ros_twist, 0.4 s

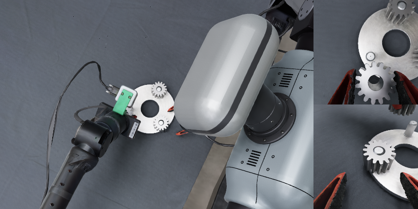R 203 -32 27, 63 61 -47, 70 -72 0, 58. L 331 20 67, -2 -49 -87, -100 3 1, 42. Camera 143 229 1242, 10 -22 -97, -91 -43 0

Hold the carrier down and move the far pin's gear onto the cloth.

right_twist: {linear: {x: 0.004, y: 0.002, z: -0.039}, angular: {x: 0.00, y: -0.01, z: 0.00}}
right_gripper: {position: 0.058}
left_twist: {linear: {x: -0.001, y: 0.003, z: -0.006}, angular: {x: 0.00, y: 0.03, z: 0.00}}
left_gripper: {position: 0.000}
